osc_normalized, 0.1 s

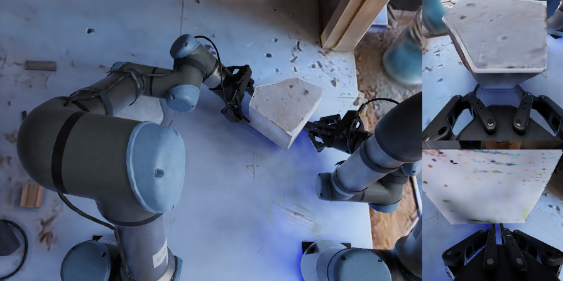R 412 -260 22, 48 67 -56, 81 -58 0, 12. L 456 -91 37, -25 -65 -72, -94 33 3, 84. Camera 74 16 973, 29 2 -96, 3 -100 -1

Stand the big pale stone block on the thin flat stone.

[-0.001, 0.006, 0.001, 0.000, 0.000, 0.000, 0.72, 0.000, 0.008, 0.001, 0.000, 0.000, 0.000, -0.71]
